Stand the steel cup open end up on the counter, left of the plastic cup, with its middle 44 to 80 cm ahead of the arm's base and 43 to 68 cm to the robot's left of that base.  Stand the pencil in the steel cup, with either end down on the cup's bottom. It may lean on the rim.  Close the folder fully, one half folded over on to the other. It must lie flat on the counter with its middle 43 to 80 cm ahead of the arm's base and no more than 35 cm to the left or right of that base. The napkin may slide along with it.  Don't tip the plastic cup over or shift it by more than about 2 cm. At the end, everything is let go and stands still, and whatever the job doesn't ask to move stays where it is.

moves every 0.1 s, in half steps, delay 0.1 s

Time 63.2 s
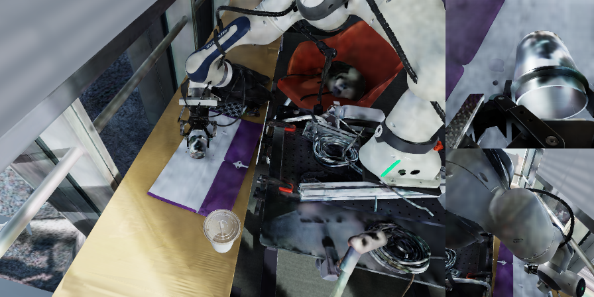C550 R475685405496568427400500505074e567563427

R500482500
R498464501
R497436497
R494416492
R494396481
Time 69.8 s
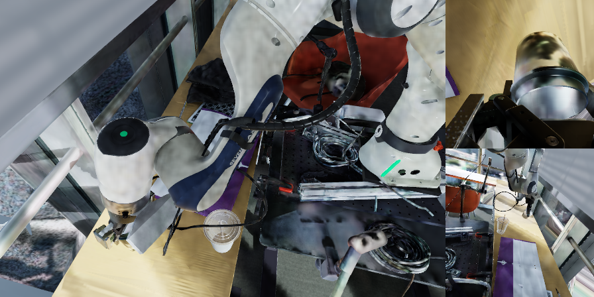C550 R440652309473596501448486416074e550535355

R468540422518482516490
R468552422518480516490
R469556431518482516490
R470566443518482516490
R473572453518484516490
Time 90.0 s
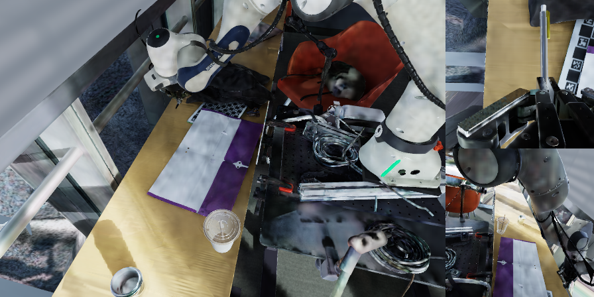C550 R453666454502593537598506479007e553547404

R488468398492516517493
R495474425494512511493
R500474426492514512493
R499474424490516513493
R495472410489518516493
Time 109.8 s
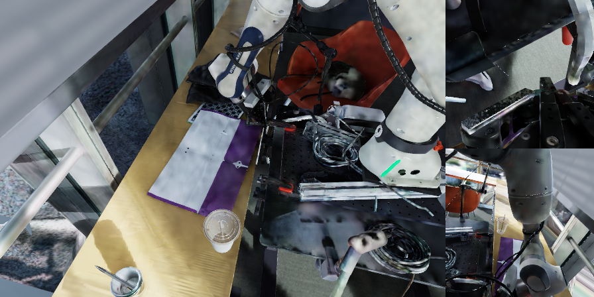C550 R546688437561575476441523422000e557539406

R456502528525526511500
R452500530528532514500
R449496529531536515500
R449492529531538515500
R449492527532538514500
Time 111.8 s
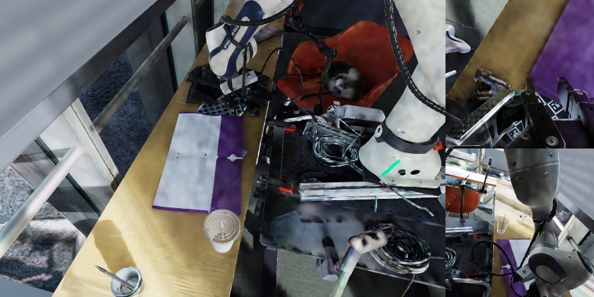C550 R515677451524596487410518461036e561530403

R404458497482486534520
R404460497484486533519
R401462498483486536525
R397466500481486537516
R409472501484486533515
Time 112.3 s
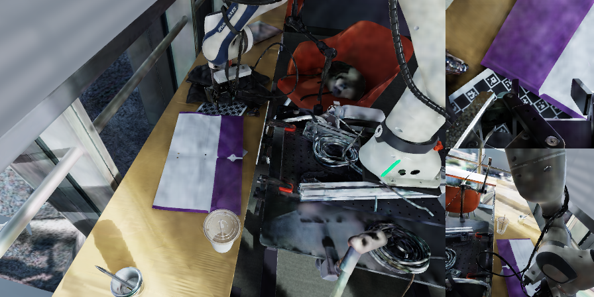C550 R499671450506598480411496454065e565529408

R404480505483486536515
R398490508482484539509
R409500508484486533507
R404508514483486536500
R397514515482484539500
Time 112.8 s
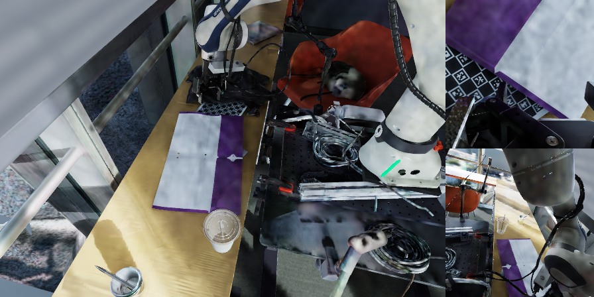C550 R484667451488595471419474448086e567532414

R410514514484486533500
R407518517483486536500
R403520517482486539500
R414516514482486534500
R419514514483488531500
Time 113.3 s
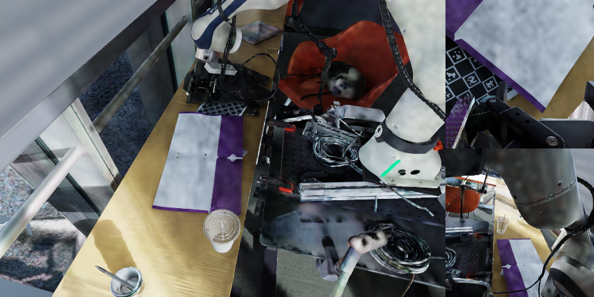C550 R470669453473589462430455444086e567542421

R425512514483488530500
R429508512484488529500
R435506511485490526500
R448504510488492523500
R455502507489494520500
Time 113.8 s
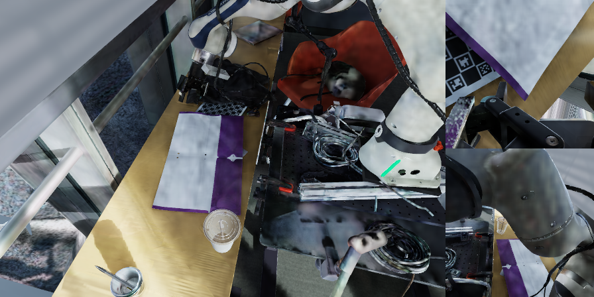C550 R460672455463581455441442444086e567555426

R459498505490494517500
R462496504491494515500
R463496505491494515500
R465496505491494515500
R467498504491494515500
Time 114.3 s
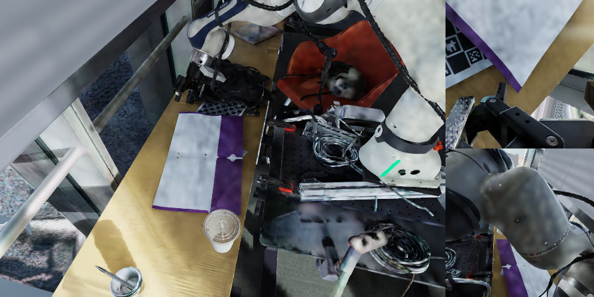C550 R456673456459577452446437444086e567562427

R473498503492494512500
R479496503493496510500
R483494501495496509500
R487492499494496507500
R488490497494496507500
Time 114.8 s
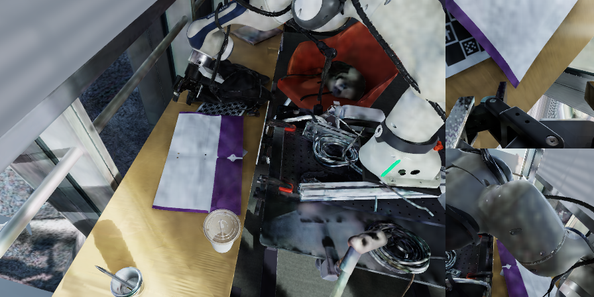C550 R453674457457575450449434445086e566567427

R488490499496498506500
R491494500496498506500
R493496499
hold
hold
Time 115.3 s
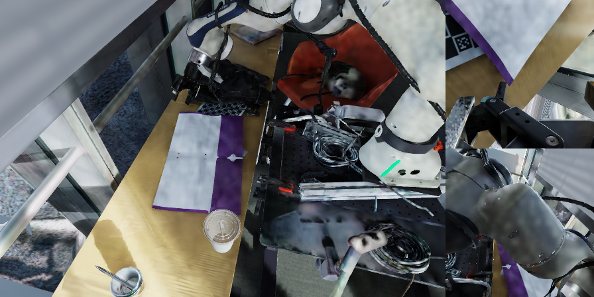C550 R452673457456573448452432445086e566568427

hold
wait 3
R510520498501502497500
R515540495503504497500
R518554492503504497500
R518562492504506498500
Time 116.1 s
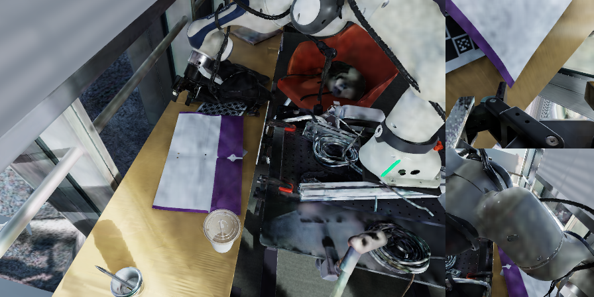C550 R452675456455572448452431446086e566570427

R509552491504504498500
R503538492504504498500
R494528492
R489522494506504499500
R489518496506502499500
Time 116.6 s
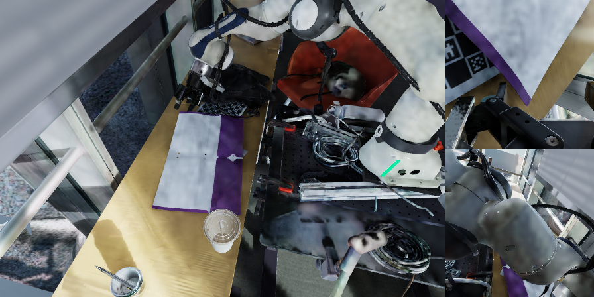C550 R454683454455573448451431447086e566573427

R491512500506502499500
R494508505
R495506509504504500500
R495506502
R496506495
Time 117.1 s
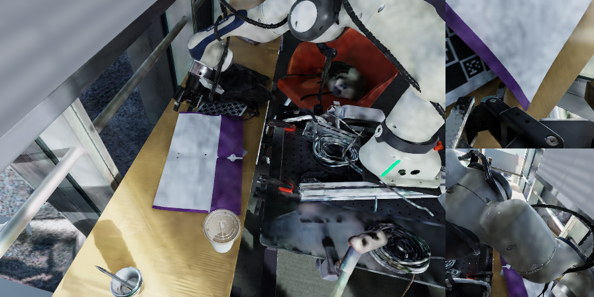C550 R453684453455573448450432446086e565574426

R495504485499502503500
R498502477497502503500
R501502482
R503502488
R511488491505494506500
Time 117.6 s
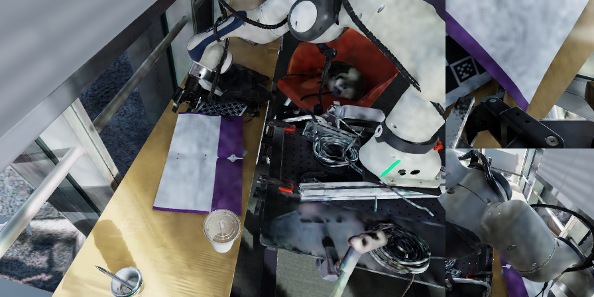C550 R451684451454572448451430448086e565574426

R515472489510486513500
R523456488514480516483
R531442486516476517483
R537436486518474516471
R541436484520472515482
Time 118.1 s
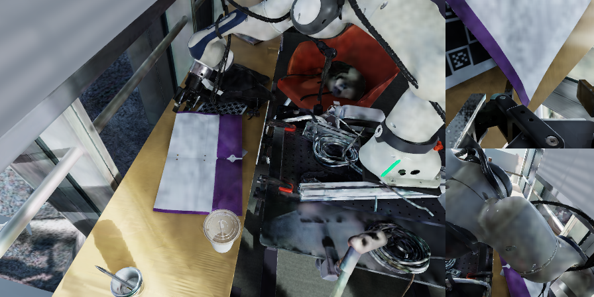C550 R451680450451570447464429440070e567570428

R543444483522472514471
R542452481522472514478
R539460480520474511473
R538466481519476509483
R534470483515482504470
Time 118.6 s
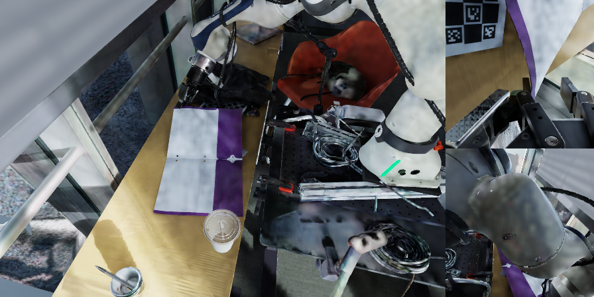C550 R454671450450569447482432429035e570561430

R530472484513488499478
R528470483509492496480
R526466480509494496489
R524454476509494496491
R526446475511494495493
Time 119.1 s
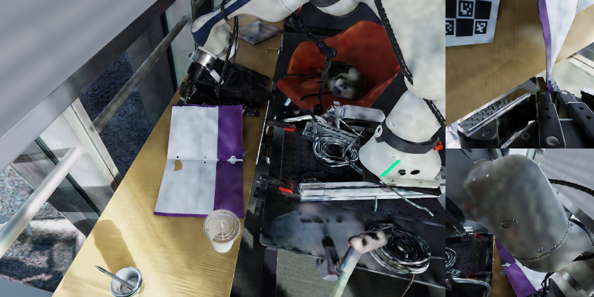C550 R454666448451569447488434426007e572555430

R525434473517492495494
R526424471523492492494
R528416465533492490495
R530414460541494488495
R534418452549496487496
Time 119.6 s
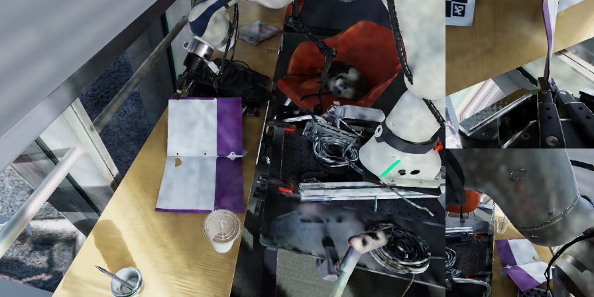C550 R452652444452573452491442419004e573542426

R538422444555498486496
R543430439559500485496
R549438439563502485496
R551446438562502486497
R551452438561502488497
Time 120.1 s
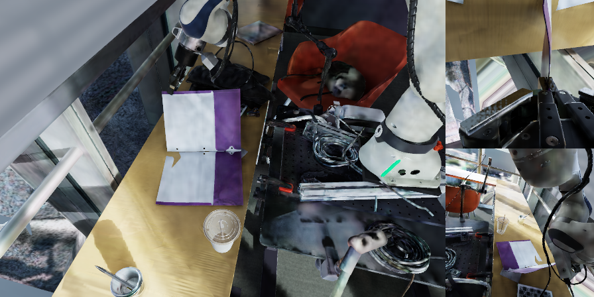C550 R450641434454585474491467406003e572525413

R551460442557504490497
R548466446551504492497
R545474449543504494497
R542480453537502495497
R539490454522502486514
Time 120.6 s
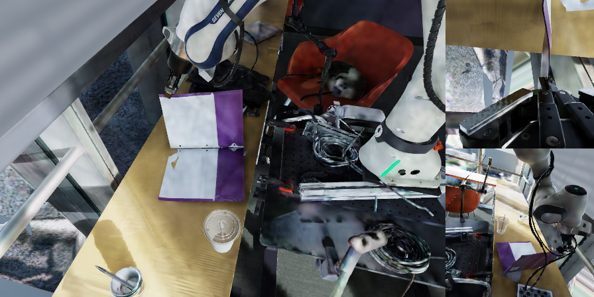C550 R451635421457590502490497401003e569514392

R533496457512504477511
R530502465504504474510
R525504478500504471500
R518504487498504470500
R515506494499504472500
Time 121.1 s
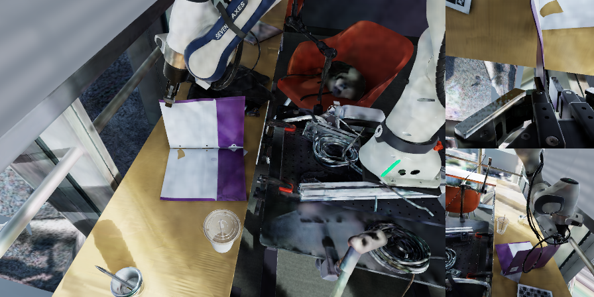C550 R454636412469595506490503401014e567512381

R508510499499504474500
R506518499500504471500
R506524499500504470500
R505524502501502469500
R503518507503502477500
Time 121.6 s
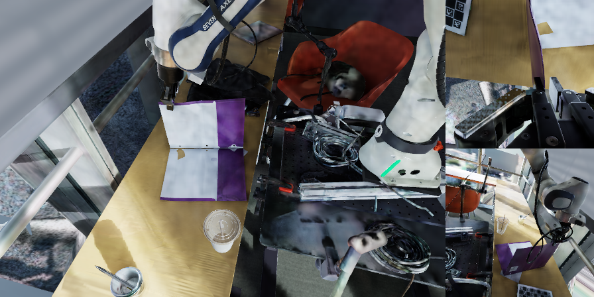C550 R455637409486599502489500401014e564514381

R500512511505502487500
R502508514506504493500
R506506515506504495500
R510504513506502495500
R512502512506502495500
